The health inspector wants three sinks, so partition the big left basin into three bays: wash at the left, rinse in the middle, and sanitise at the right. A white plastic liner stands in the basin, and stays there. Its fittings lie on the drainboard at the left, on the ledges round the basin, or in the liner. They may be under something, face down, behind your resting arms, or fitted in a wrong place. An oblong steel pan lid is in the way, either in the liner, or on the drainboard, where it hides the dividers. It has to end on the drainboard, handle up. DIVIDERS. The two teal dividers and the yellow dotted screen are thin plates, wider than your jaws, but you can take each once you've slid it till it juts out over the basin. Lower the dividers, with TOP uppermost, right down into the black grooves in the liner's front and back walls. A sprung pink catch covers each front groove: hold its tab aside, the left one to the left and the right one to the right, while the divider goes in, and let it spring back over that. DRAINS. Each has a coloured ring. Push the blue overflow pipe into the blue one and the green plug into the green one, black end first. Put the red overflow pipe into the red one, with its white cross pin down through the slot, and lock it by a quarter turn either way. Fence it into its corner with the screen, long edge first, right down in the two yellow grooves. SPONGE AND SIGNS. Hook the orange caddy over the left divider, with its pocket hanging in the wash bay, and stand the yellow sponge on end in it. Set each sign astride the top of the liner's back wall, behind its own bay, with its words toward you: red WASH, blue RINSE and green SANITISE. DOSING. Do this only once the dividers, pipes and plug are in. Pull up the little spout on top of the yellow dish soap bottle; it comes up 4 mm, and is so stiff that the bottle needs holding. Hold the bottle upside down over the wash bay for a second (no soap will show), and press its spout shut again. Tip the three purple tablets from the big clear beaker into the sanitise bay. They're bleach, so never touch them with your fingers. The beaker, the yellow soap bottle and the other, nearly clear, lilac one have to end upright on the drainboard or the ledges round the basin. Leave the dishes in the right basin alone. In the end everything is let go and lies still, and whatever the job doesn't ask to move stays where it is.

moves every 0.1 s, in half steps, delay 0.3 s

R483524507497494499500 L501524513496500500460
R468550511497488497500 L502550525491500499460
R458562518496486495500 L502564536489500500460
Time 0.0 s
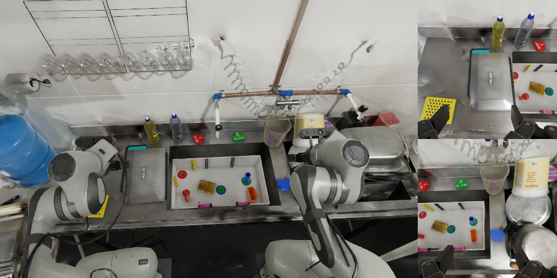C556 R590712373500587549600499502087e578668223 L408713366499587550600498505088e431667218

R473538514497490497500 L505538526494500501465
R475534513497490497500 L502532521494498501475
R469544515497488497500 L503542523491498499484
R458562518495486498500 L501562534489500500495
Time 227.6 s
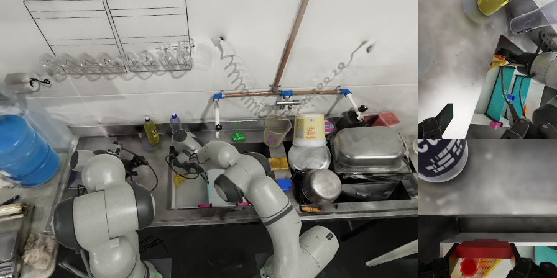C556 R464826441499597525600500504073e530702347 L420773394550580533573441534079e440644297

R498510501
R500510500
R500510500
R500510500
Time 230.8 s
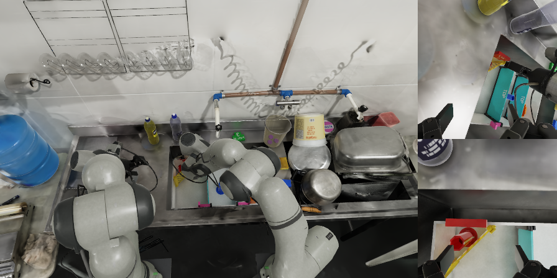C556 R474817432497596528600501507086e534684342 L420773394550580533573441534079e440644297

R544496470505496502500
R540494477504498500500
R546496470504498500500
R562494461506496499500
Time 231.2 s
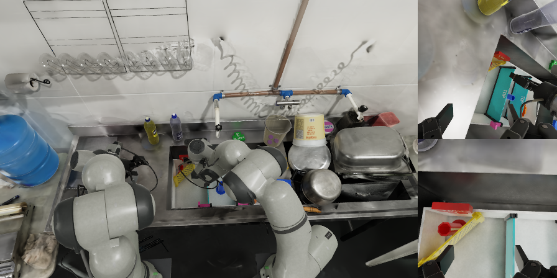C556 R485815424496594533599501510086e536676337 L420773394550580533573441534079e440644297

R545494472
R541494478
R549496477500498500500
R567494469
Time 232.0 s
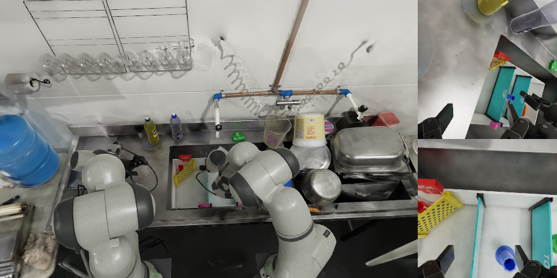C556 R506813413494593535599501513086e541666331 L420773394550580533573441534079e440644297

R550494485
R542496486496500500500
R552500484493500499500e550486509
R574494484491498499500
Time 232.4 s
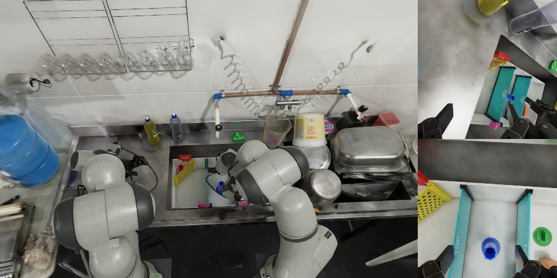C556 R518812409494594534599501514086e547663331 L420773394550580533573441534079e440644297

R554494490
R543500488493500499500e538490503
R545508483490500498500
R568504482488500498500
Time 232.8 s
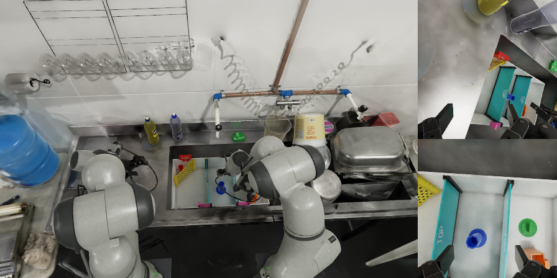C556 R529812406495595530599501514086e556660332 L420773394550580533573441534079e440644297

R556498494
R542510486493498499500
R538522477488498498500
R562528478487500499500
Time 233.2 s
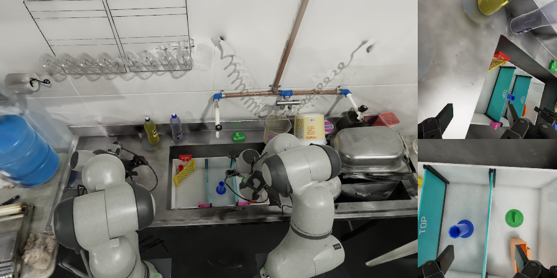C556 R541813403496597524599501514086e566658333 L420773394550580533573441534079e440644297

R549518492491498499500
R523532484491496499500
R513550479488496497500
R526562478486498497500
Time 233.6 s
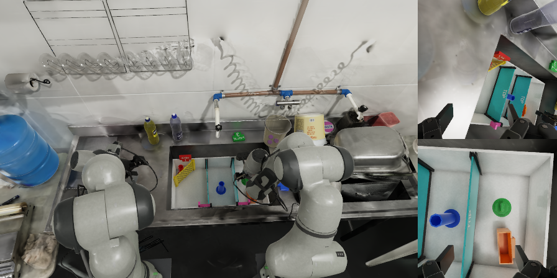C556 R552817399497599517599501514086e574659335 L420773394550580533573441534079e440644297

R523542492490498498500
R512532493493498499500
R504530490493496499500
R502538490493496499500
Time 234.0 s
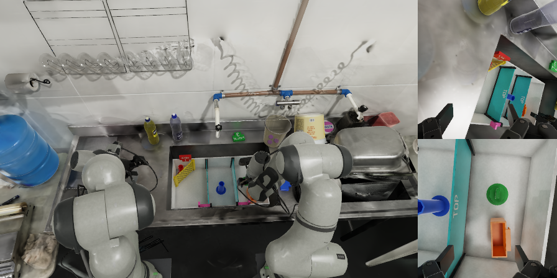C556 R556826394498600508599501516086e577664341 L420773394550580533573441534079e440644297

R506530498e493522520
R506520499497500497500
R503516497
R502518499497498499500
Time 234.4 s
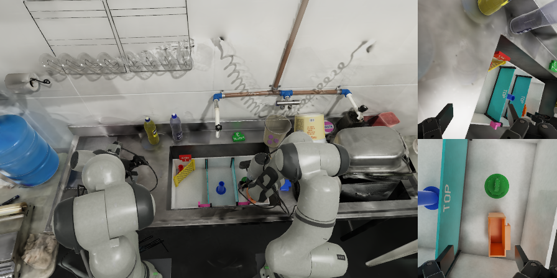C556 R557833391499600503598501518086e578668345 L420773394550580533573441534079e440644297

R504518498
R503516501497498499500
R502514499
R501512502497500499500
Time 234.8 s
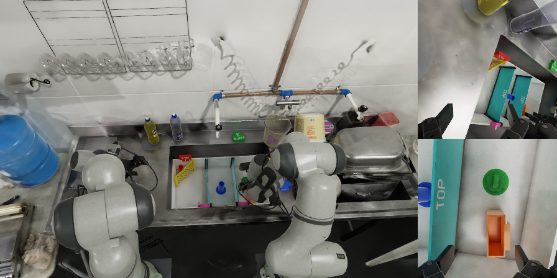C556 R558836390500600501598500519086e577670347 L420773394550580533573441534079e440644297

R501508502
R502504504
hold
hold
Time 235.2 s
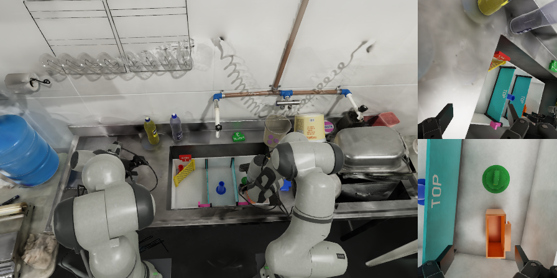C556 R558838389500600500598500519086e577672348 L420773394550580533573441534079e440644297

hold
R499504503500500500460
R499508503500500500460
R501510502500500500460
R501510502500500500460
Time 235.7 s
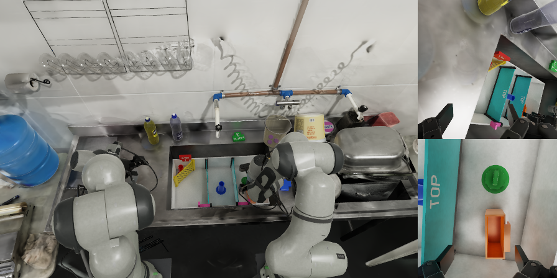C556 R558838390500600500598500519084e577672349 L420773394550580533573441534079e440644297

R501508502500500500460
R501508502500500500464
R501520502500502500473
R501530502500502500482
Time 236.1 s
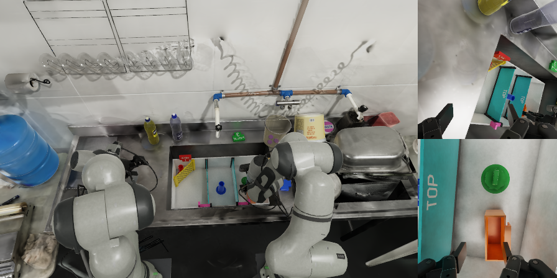C556 R559840390500600499598500519051e577674350 L420773394550580533573441534079e440644297

R499526503502500499491
R499520503
R501514502
R501518502
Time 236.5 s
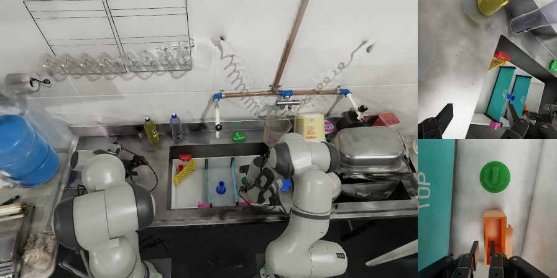C556 R559845389500600499598501518019e576677352 L420773394550580533573441534079e440644297

R502518504
R501514502
R498514501
R499514503
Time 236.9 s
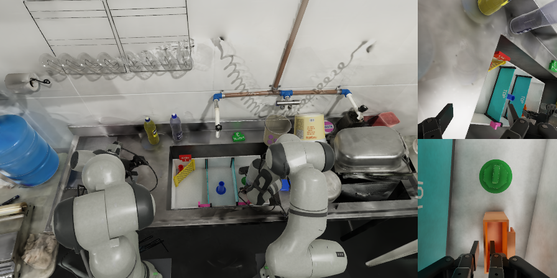C556 R559848390500600499598500518019e575680354 L420773394550580533573441534079e440644297

R502510504
R501504502
R501500502
hold
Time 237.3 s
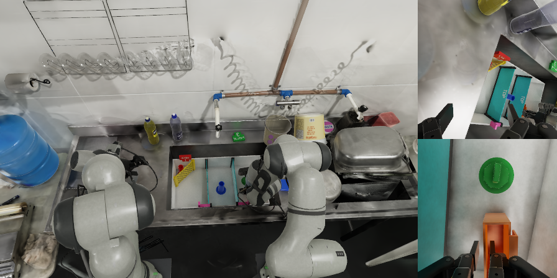C556 R558851390500600499598500518019e574682355 L420773394550580533573441534079e440644297

hold
hold
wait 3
R500500500500500500480
R500500500500500500480
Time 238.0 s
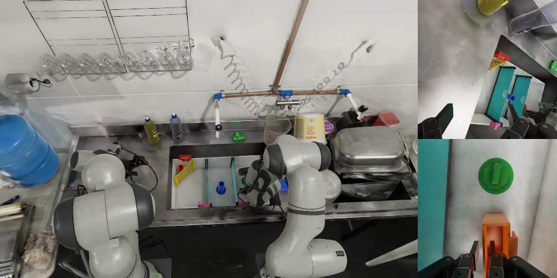C556 R559851390500600500598500518019e573683355 L420773394550580533573441534079e440644297

R500500500500500500483
R500500500500500500493
R500500500500500500495
R500500500500500500495
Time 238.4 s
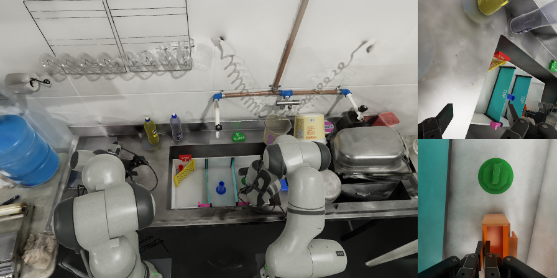C556 R559851390500600500598500518005e573683355 L420773394550580533573441534079e440644297

R500500500500500500495
hold
R500470500
R499442498
R484410494502500499495
R472402490505500496495
R454404489508500494495
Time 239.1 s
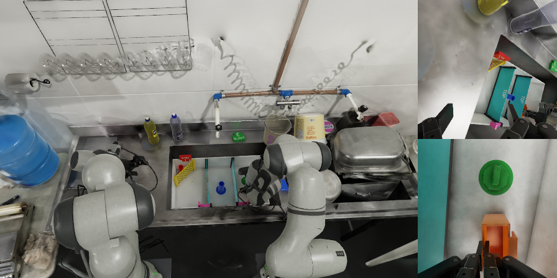C556 R558846390500600500598500518004e573678352 L420773394550580533573441534079e440644297

R450404489509498492495
R444408491510500493495
R440412493508502494495
R438438498506504498495
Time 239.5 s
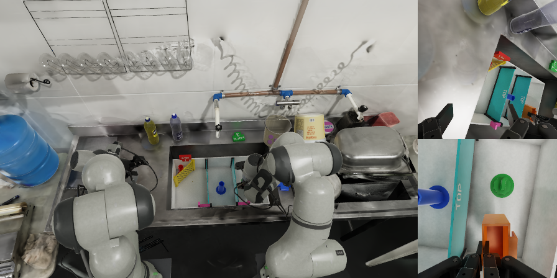C556 R551828390503600506598496519004e571664341 L420773394550580533573441534079e440644297

R442460501
R443472505500504500495
R467480505
R460482504500502500495
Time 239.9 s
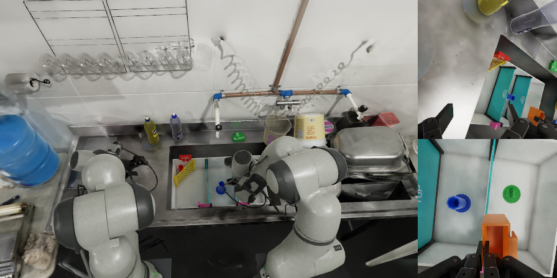C556 R538812389506599512598492517004e566654327 L420773394550580533573441534079e440644297

R449488507501504502495
R429486511499506503495
R455492506
R460498508496504502495
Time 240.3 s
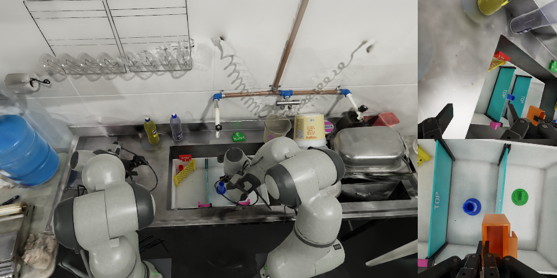C556 R526807391505599513599493514004e563653325 L420773394550580533573441534079e440644297

R450500510497506503495
R425498512497506503495
R453498507
R461502510497504503495
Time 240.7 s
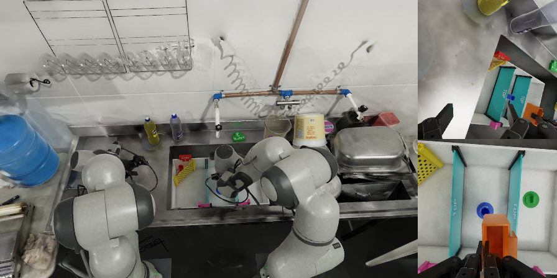C556 R515806393504599511599495510004e560654326 L420773394550580533573441534079e440644297

R452504514498506505495
R427504518495506504495e469524520
R453504507
R457502512496504502495
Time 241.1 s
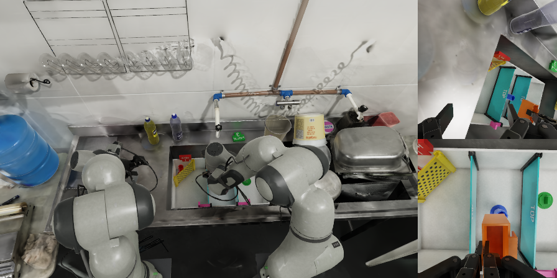C556 R506806395502599510600497507004e557657328 L420773394550580533573441534079e440644297

R453506522497504503495
R433510526495504504495
R454508515494504502495
R470512526
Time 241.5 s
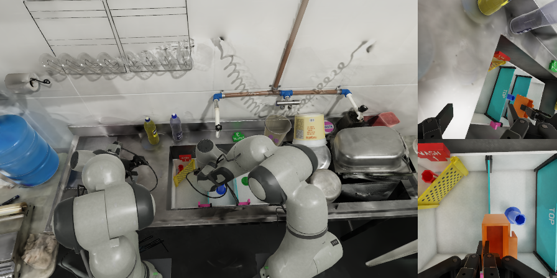C556 R494807398500600508600499504004e552661331 L420773394550580533573441534079e440644297

R472518542494502502495
R459528552492500501495
R482536551491498499495
R508534549493496499495
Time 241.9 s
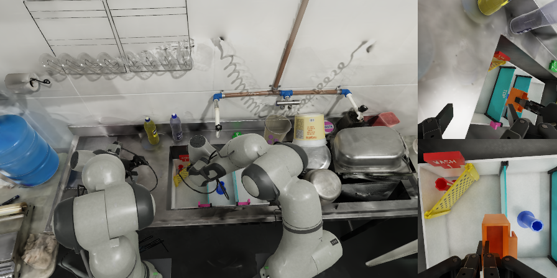C556 R484810405499600506600501501004e548668337 L420773394550580533573441534079e440644297

R521534543495494498495
R511524530
R498524510
R498526501
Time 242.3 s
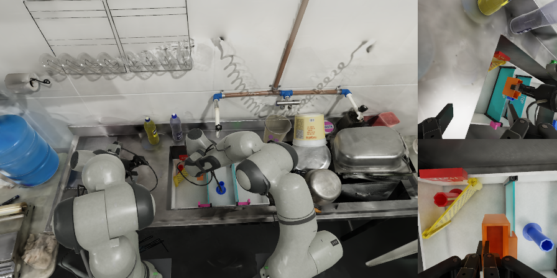C556 R483817414500600501600500503004e546677344 L420773394550580533573441534079e440644297

R501528502
R501524506
R499516503
R499512503
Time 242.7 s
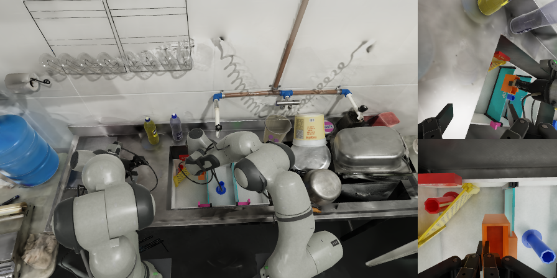C556 R484822417500600500600500504004e546682348 L420773394550580533573441534079e440644297

R501512502
R501514502498500501495
R501510502
R499506503
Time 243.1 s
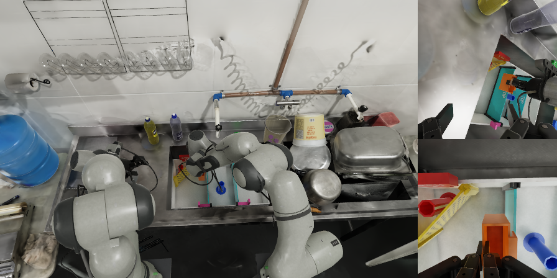C556 R484826417500600500600500504004e545685349 L420773394550580533573441534079e440644297

R498504501
R497504499
hold
hold
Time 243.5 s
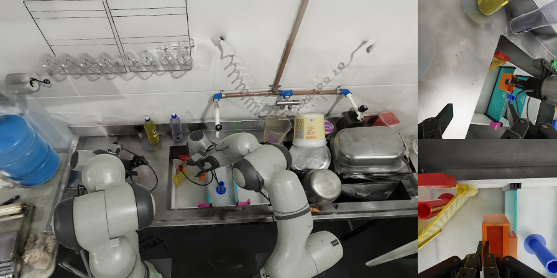C556 R484828418500600500600500504004e545687350 L420773394550580533573441534079e440644297

hold
hold
hold
R506502499
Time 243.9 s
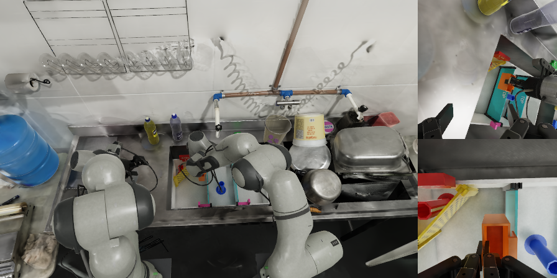C556 R484829418500600500600500504004e545687350 L420773394550580533573441534079e440644297

R513504499
R517506499497500499495
R515506500
R509506501
R506510499
R502512499
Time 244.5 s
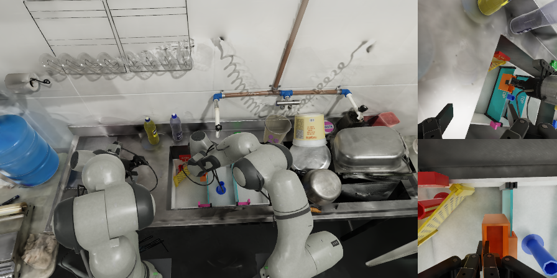C556 R487829418501600499600499504004e546687350 L420773394550580533573441534079e440644297

R500512500
R501512502
R499514503
R499510503
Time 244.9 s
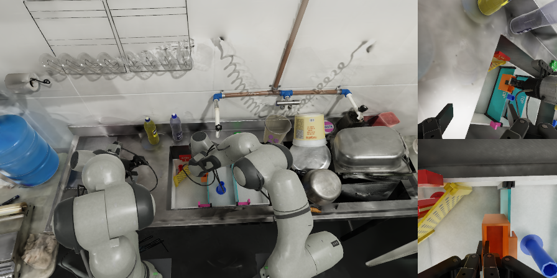C556 R488831417500600498600500504004e546688351 L420773394550580533573441534079e440644297

R501504502
hold
hold
hold
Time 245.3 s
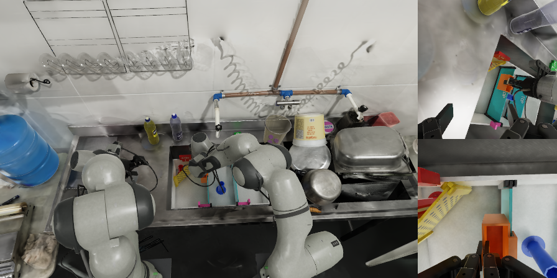C556 R487833417500600498600500504004e545690352 L420773394550580533573441534079e440644297

hold
R501506502
R500514500
R500518500
R501518502
R499512503
R499512503
R499514503
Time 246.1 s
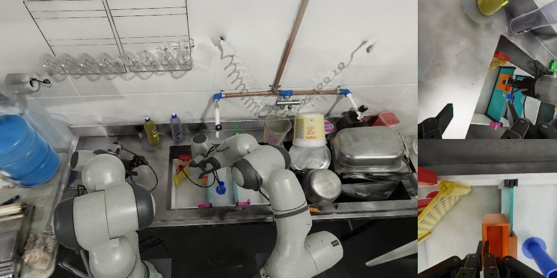C556 R488836417500600498600500504004e545691352 L420773394550580533573441534079e440644297

R499514503
R503512501
R503512501
R503512501
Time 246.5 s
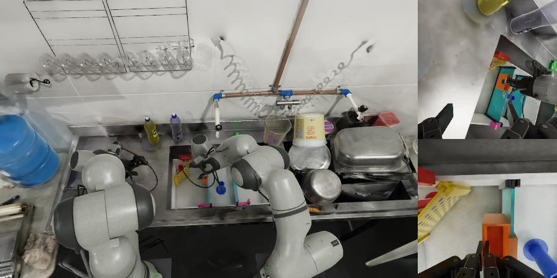C556 R487837418500600499600500504004e545692352 L420773394550580533573441534079e440644297

R503512501
R503512501
R503512501
R503512501
R503512501
R503512501
R503512501
R503512501
R503512501
R503512501
R503506501498500501514
R503502501498500501514
R503502501498500501513
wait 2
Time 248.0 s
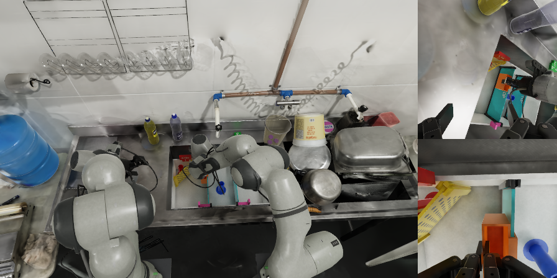C556 R488837418500600498600500504009e545692352 L420773394550580533573441534079e440644297

hold
hold
hold
R500478500
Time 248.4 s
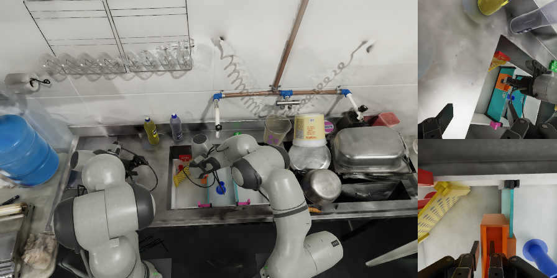C556 R488837418500600498600500504018e545692352 L420773394550580533573441534079e440644297

R500456500
R502438499
R503442497
R502472495
R502496495
R501506497
